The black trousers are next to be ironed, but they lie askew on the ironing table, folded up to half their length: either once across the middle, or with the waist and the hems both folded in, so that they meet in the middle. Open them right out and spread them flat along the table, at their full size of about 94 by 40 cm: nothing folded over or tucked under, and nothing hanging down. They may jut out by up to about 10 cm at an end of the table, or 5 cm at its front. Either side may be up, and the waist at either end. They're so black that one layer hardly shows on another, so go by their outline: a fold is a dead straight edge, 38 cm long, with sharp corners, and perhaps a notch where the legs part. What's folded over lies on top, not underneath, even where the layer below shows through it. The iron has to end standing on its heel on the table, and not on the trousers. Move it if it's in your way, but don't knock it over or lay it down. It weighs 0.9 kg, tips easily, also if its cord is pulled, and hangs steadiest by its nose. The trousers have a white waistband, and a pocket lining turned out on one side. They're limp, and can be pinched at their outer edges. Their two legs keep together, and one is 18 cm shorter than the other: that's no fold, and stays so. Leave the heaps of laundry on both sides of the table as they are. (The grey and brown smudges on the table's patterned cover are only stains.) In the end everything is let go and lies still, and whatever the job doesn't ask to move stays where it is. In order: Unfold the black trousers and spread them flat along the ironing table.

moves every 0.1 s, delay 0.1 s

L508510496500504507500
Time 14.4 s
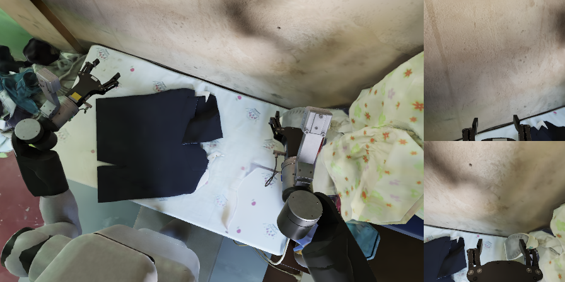C581 R549667292514557581598501481071e575628166 L423698336554525580583502444071e386727215

L515520492500508514500
L519526490500510517500
L519527490501510517500
L520528489501510517500
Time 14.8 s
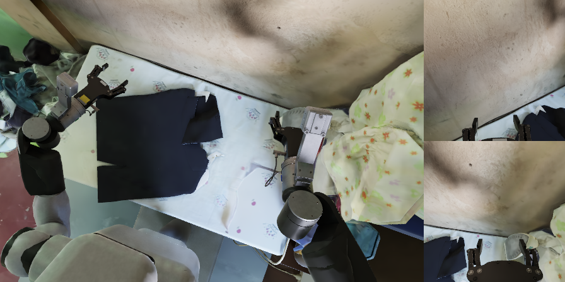C581 R549667292514557581598501481071e575628166 L428705333557534575575517436071e380724215

L521529488501510517500
L521528488501510516500
L521528487502510516500
L522528487503510517500
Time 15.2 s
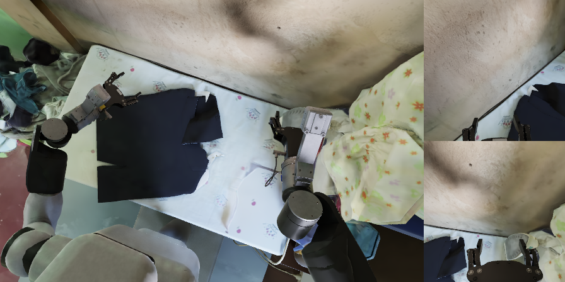C581 R549667292514557581598501481071e575628166 L437716329557546568559535427071e371720216

L523528486503509517500
L524527486503510516500
L525525485503511515500
L514514492502506509500
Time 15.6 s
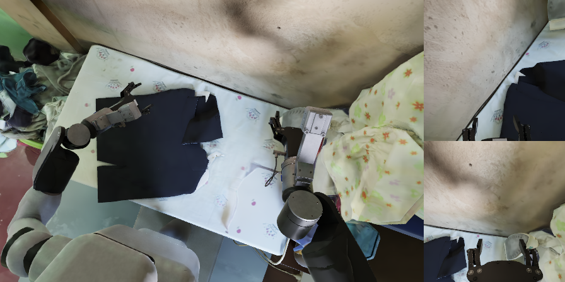C581 R549667292514557581598501481071e575628166 L447728323553558562535552422071e365716221

L515513491501507509500
L521518488501510513500
L526519483500512515500
L525515484499512515500
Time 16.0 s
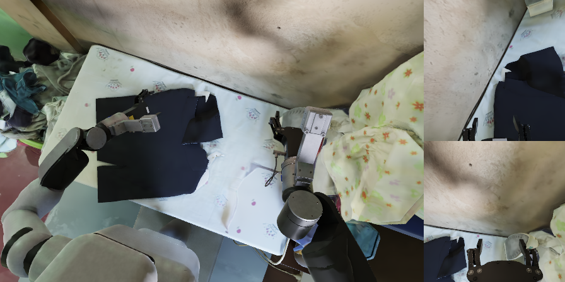C581 R549667292514557581598501481071e575628166 L453734319550565557519556420071e363713228

L521511485498512515500
L518508486497511515500
L515506487497510516500
L513504488498510516500
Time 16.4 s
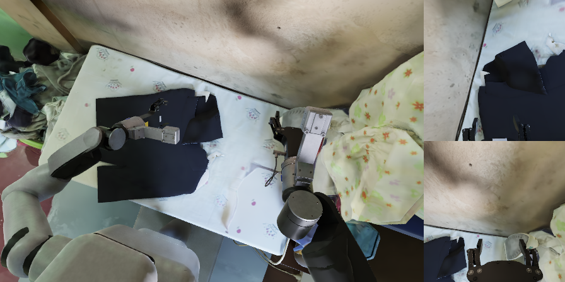C581 R549667292514557581598501481071e575628166 L462740311541580544490552415071e365708245

L512503489499510516500
L511503489499509516500
L512502489499510516500e518472542
L512502489499511515500e518462545
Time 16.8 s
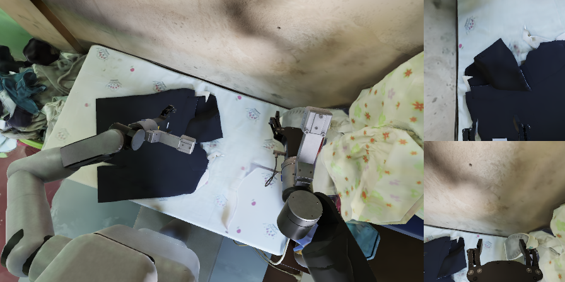C581 R549667292514557581598501481071e575628166 L466743306529588537470545416071e371701258

L510501492501512515500
L509501492502512516500
L512501491502513515500e530454536
L513500493503514514500
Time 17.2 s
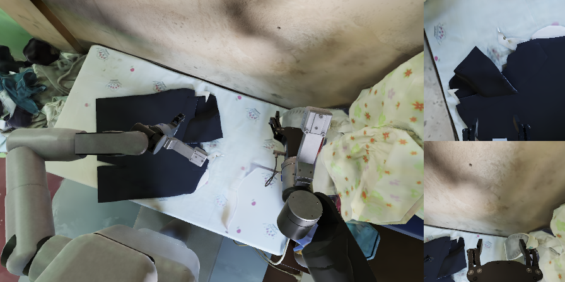C581 R549667292514557581598501481071e575628166 L470745300515594532447534422071e380686274

L514501494503514512500
L516502491502515512500
L517503491501516511500e534473513
L519503492501517509500
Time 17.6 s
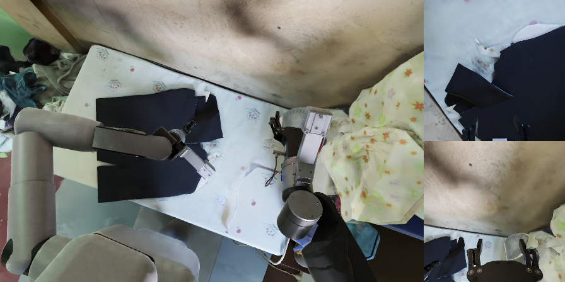C581 R549667292514557581598501481071e575628166 L476746296504595531427524436071e393673283

L522504494501517507500
L524506491499517507500
L529505490498517506500e535482503
L533503491498517505500e538480501
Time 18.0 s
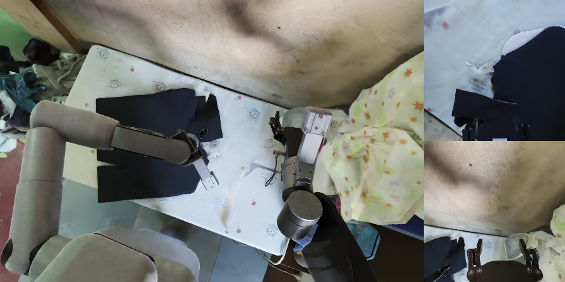C581 R549667292514557581598501481071e575628166 L485748292502596529411515457071e405668285

L523499498501511503500
L524501496501509503500
L527503493499511503500
L527502492499511503500e532484495
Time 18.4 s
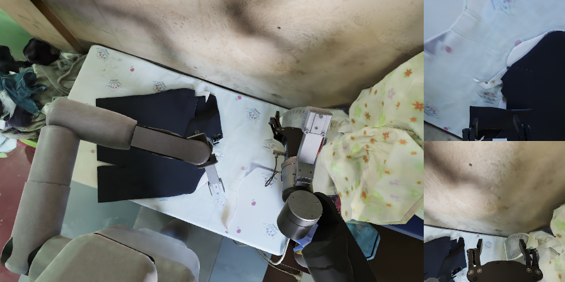C581 R549667292514557581598501481071e575628166 L496749290502596528404510474071e416664285

L517502496500506502500e524479496
L512504502502504501500
L509509500501503501500
L508510498500503501500e515495495
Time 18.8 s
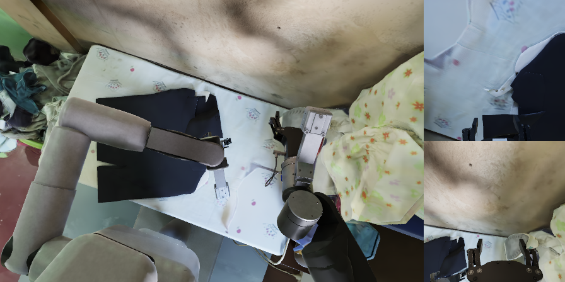C581 R549667292514557581598501481071e575628166 L503751288503596527402508483071e425659284

L507509497500503501500e514492496
L506505501501503501500
L505505500
L505506499500501501500
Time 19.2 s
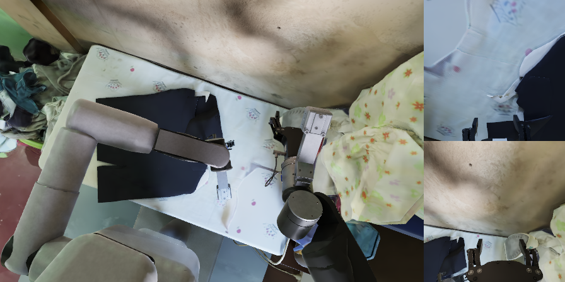C581 R549667292514557581598501481071e575628166 L506754288503596527401506487071e430658282

L505507498500502501500e510497496
L505507497e510496496
L503502501
hold
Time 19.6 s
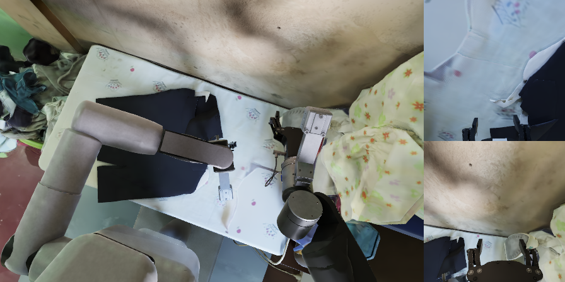C581 R549667292514557581598501481071e575628166 L508756287502596526401506488071e433658282

hold
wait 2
L501501497
L502501494500501500500
L502501494
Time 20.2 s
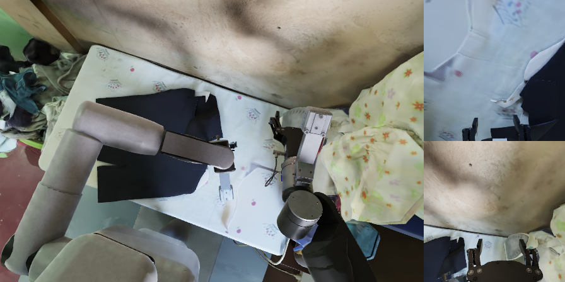C581 R549667292514557581598501481071e575628166 L508756287502596527401506489071e433658281

L502502493
L501503493
L501503493
L501505495
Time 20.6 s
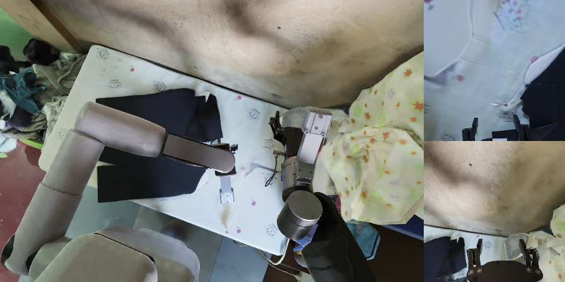C581 R549667292514557581598501481071e575628166 L509757285503596527401506489071e435658281

L500507496
L500507498
L500507499e504500498
L500507499e504500498
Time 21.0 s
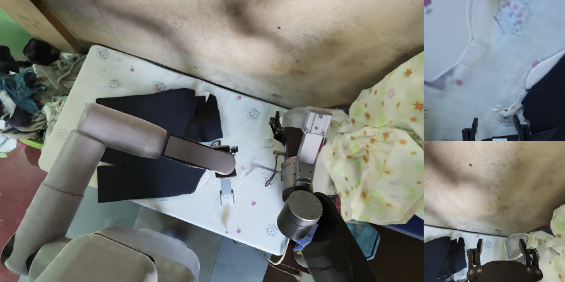C581 R549667292514557581598501481071e575628166 L509759283503596526401506489071e435659280

L499505501
L500506501
L500508499
L500507499
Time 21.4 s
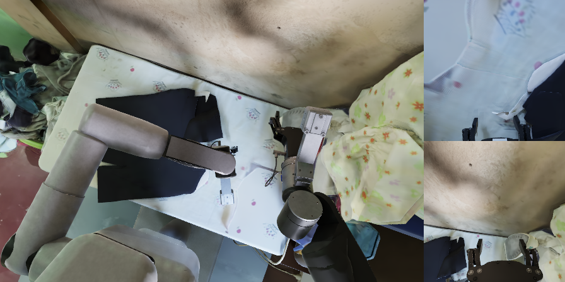C581 R549667292514557581598501481071e575628166 L509761284503596527401506489071e436659280

L500507499
L500500500
L500500500
hold
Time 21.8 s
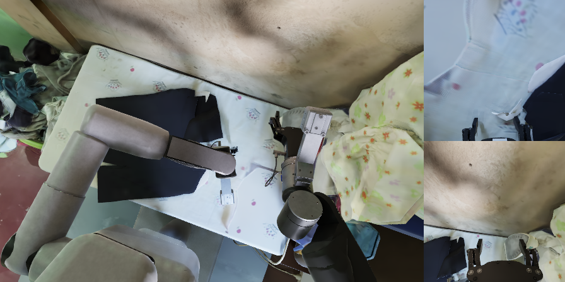C581 R549667292514557581598501481071e575628166 L509762284502596527401505489071e437660280

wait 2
L500501500500500500460
L500501500500500500460
L501501500500500500460
L500501500500500500460
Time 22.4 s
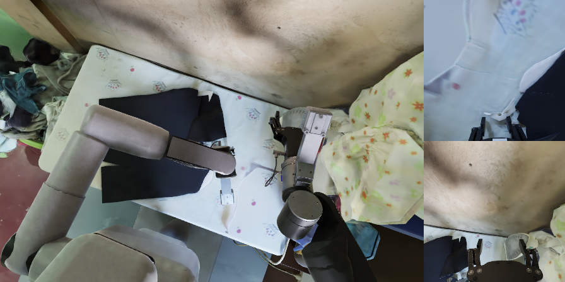C581 R549667292514557581598501481071e575628166 L510762284503596527401506489035e437660280

L497502499500500501470
L497501499500500501488
L499500499500500500490
L499500499500500500490
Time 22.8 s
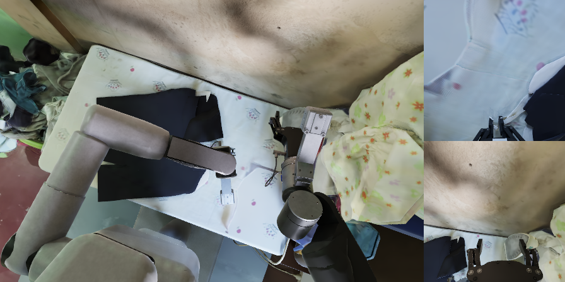C581 R549667292514557581598501481071e575628166 L510762284503596527401506489011e437660280

L499500500500500500490
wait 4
L500498501
L500496500
L501494500
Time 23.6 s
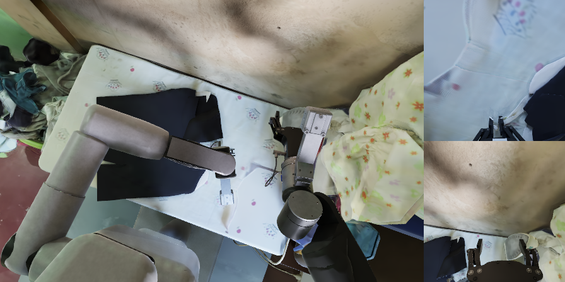C581 R549667292514557581598501481071e575628166 L509762283502596527401505489011e436660280

L501493501
L502493501
L502493501
L499494493500507500490
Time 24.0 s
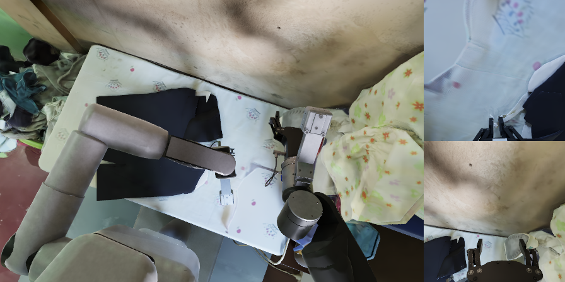C581 R549667292514557581598501481071e575628166 L509760283502596527401505489011e436659280

L497496486500515499490
L496496484500518499490
L495495484500518500490
L496491483500518499490
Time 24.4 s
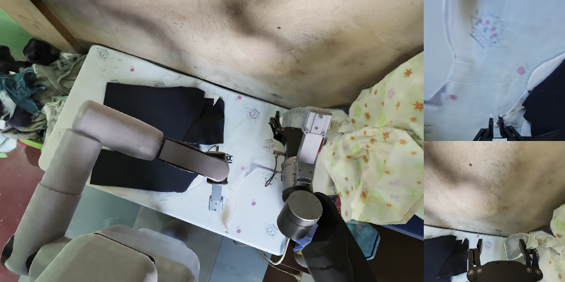C581 R549667292514557581598501481071e575628166 L507759277508596525401505513011e432655282

L496488483500518499490e487493505
L497471486499514494490e473488508
L498455486496510489490
L501444492495506487490
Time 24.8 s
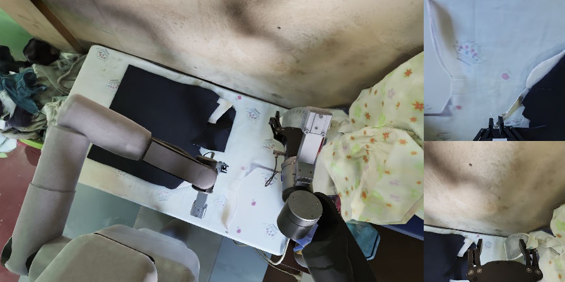C581 R549667292514557581598501481071e575628166 L505749270520596520406513533010e423650284

L502442496496504486490
L504441499496502487490
L503441499497501490490
L504440501498500490490
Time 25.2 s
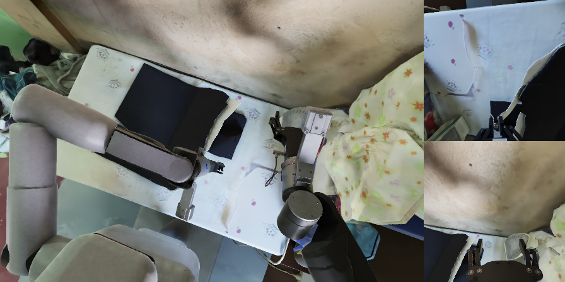C581 R549667292514557581598501481071e575628166 L505730268534593513410528535010e409643285

L504441501498500491491e472490497
L503441502498499493491e477490496
L504440501498499493491
L504440502500499494491
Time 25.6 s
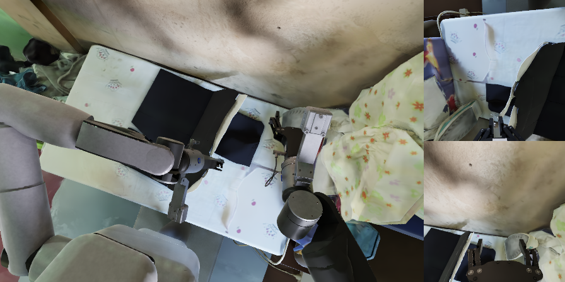C581 R549667292514557581598501481071e575628166 L505708268543590510413538533010e399638283

L503440502501499495491
L504462502501500497491
L504484502
L502497501
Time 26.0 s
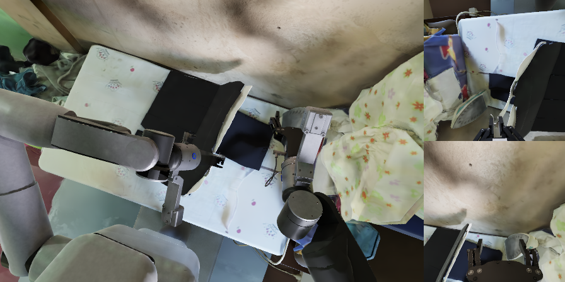C581 R549667292514557581598501481071e575628166 L506690269547588510415542532010e395632281

L502497499
L502497499
L502497499
L501497500
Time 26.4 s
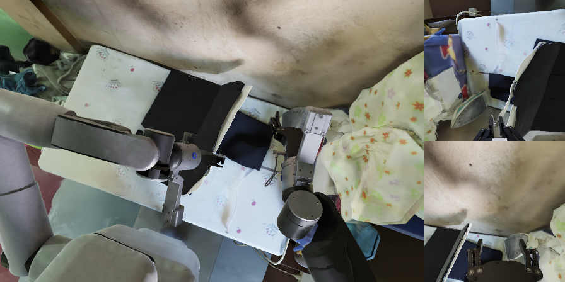C581 R549667292514557581598501481071e575628166 L506690269547588510415542532010e395632281

hold
hold
hold
hold
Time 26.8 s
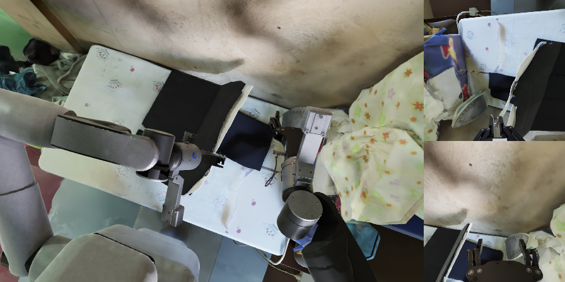C581 R549667292514557581598501481071e575628166 L506690269547588510415542532010e394633281

hold
L487497505497499493491
L473494509495499487491
L474496510496498489491
L474497509496498490491
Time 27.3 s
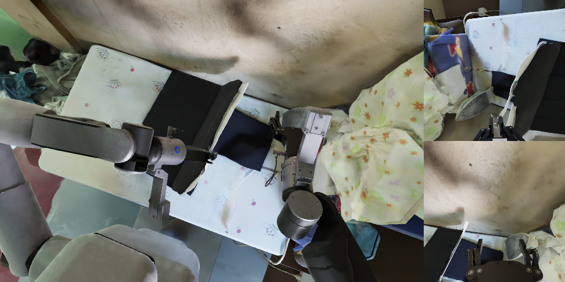C581 R549667292514557581598501481071e575628166 L500688271556582507420552530010e382637279

L470496510495499487491
L470497511495498488491
L469498511495498490491
L468498511495499489491
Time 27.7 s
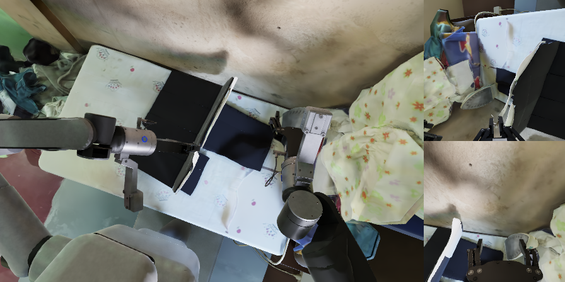C581 R549667292514557581598501481071e575628166 L489685274569572503430566526009e362646270

L465498514495498488491
L478501509496498493491
L478502509496498494491
L472500509496499492491
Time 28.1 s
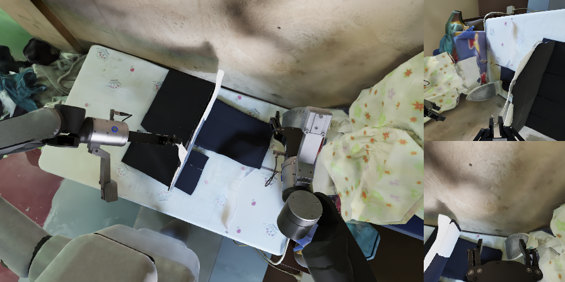C581 R549667292514557581598501481071e575628166 L478684278579562500440577522009e348652256

L465501514496497491491
L476502510497498494491
L476503510496498494491
L470502511496499492491
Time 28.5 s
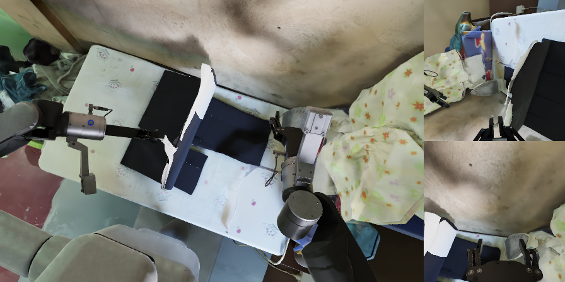C581 R549667292514557581598501481071e575628166 L467683281585552499449584519009e341656244

L464504515496498492491
L476504510497498495491
L476504510497498495491
L471502510496499493491
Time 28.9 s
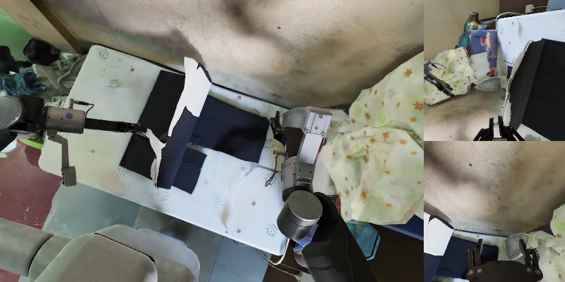C581 R549667292514557581598501481071e575628166 L456683285590543498458589516009e337658234

L465504514495498492491
L476503510497499495491
L476504510498498496491e498494492
L471503510498499495491e498494491
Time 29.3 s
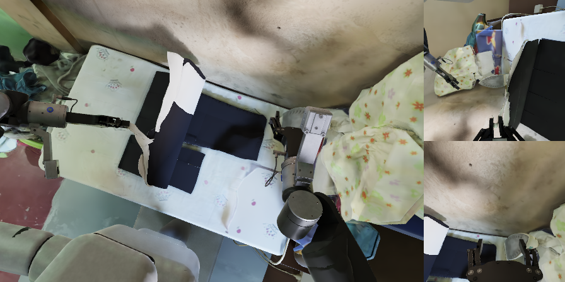C581 R549667292514557581598501481071e575628166 L445683289594534497466593513009e336658229

L464506513496498496491
L476503509498499498491
L477505510
L471504511
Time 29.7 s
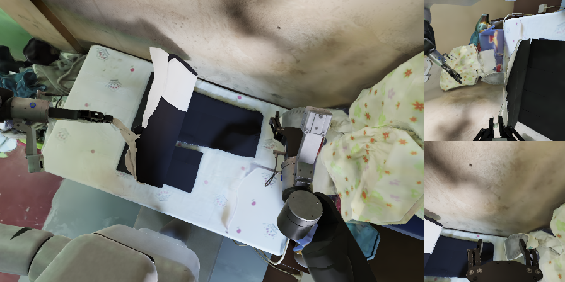C581 R549667292514557581598501481071e575628166 L433685293595530497470595510009e335656226

L466506513499498501491
L475508508
L474514508499499505491
L470518509501499507491
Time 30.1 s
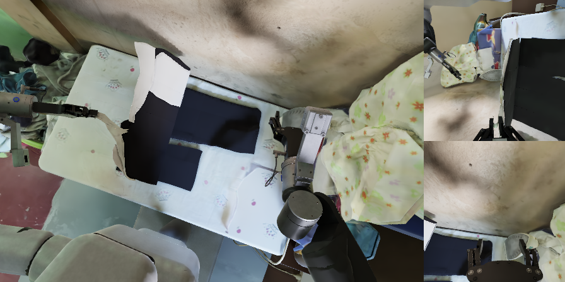C581 R549667292514557581598501481071e575628166 L422686297595531498469594511009e336650227

L467518510501499508491
L478512506500499505491
L479514506500499506491
L474519507502499509491
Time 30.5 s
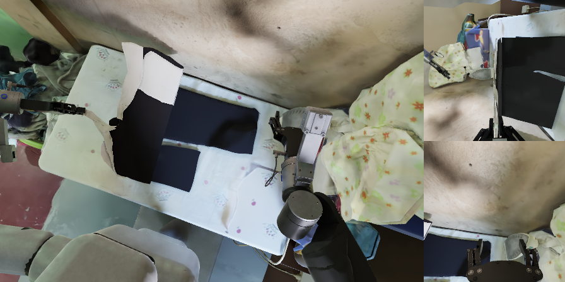C581 R549667292514557581598501481071e575628166 L410692300591542499459590514009e336645228

L470520509503499510491
L480512506502499506491
L482513506502499506491e503491504
L476519507502500509491e503489505
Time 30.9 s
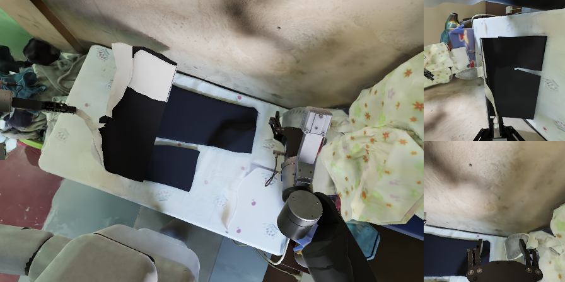C581 R549667292514557581598501481071e575628166 L402698303586551502450585516009e337644228

L469524507502499512491
L480516504501499508491
L480515504502500507491
L473519506503500509491
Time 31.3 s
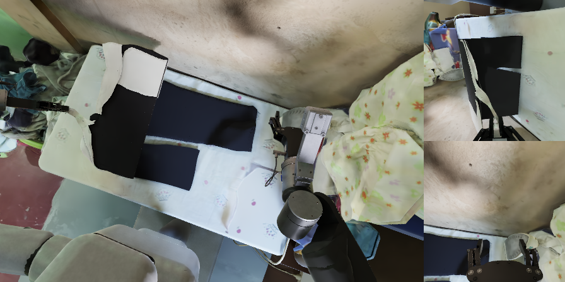C581 R549667292514557581598501481071e575628166 L392705305579562504439577519009e338641230

L471522507502499510491e504490506
L481515505501499507491e505489506
L478516502501500508491
L472520503502500510491
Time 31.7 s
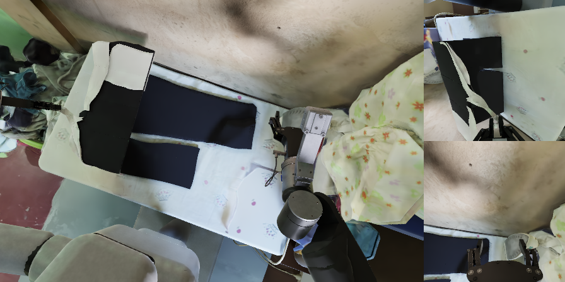C581 R549667292514557581598501481071e575628166 L382712308571570507430568522009e338639231

L468522504502499512491
L479515502501499508491e503491503
L479515500502499508491e504489502
L471521500502500512491
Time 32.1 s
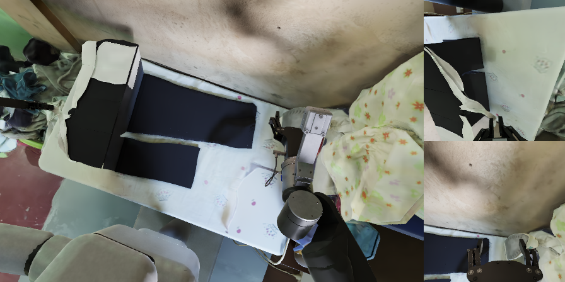C581 R549667292514557581598501481071e575628166 L371719310559580511421556524009e339638232

L469523500502500513491
L469523500503500512491
L468523498503499512491
L468523497502499513491
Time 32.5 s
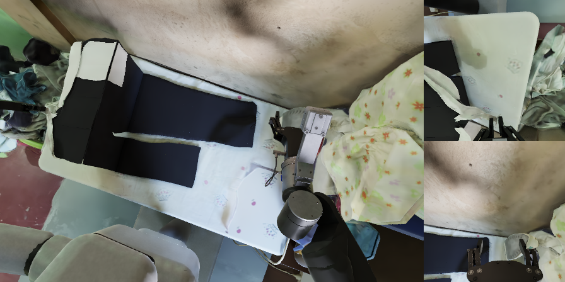C581 R549667292514557581598501481071e575628166 L360726311546587515413542526009e340636232

L482514497501500508491
L482514497501500507491
L474520498502500509491
L469524497502500510491
